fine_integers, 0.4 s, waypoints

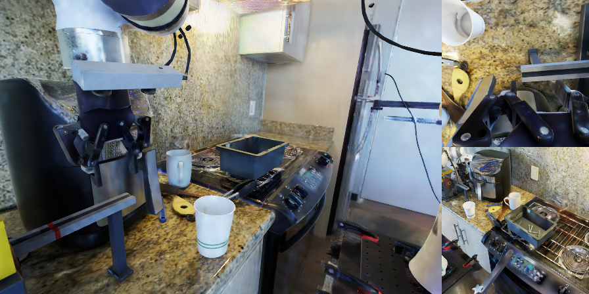R 545 344 172, 0 -6 -100, 12 99 -6, 55. Camera 205 535 319, 53 -81 -25, -83 -55 3
54475,34351,17195,1823,31300,-906,5542

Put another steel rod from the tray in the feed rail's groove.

51074,15589,19195,5379,30858,-603,1609
